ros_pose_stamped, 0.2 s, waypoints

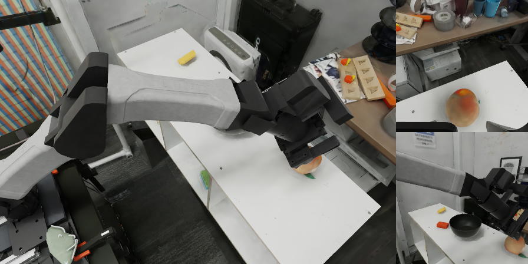R 600 -234 406, 72 -28 -64, -35 -94 1, 74. Camera 247 -348 897, 30 47 -83, 85 -53 0
pose: {position: {x: 0.5997, y: -0.2336, z: 0.4059}, orientation: {x: 0.890, y: -0.161, z: 0.419, w: 0.080}}
gripper: {position: 0.0738}

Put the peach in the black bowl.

pose: {position: {x: 0.6112, y: -0.2407, z: 0.3861}, orientation: {x: 0.890, y: -0.161, z: 0.419, w: 0.080}}
gripper: {position: 0.0740}
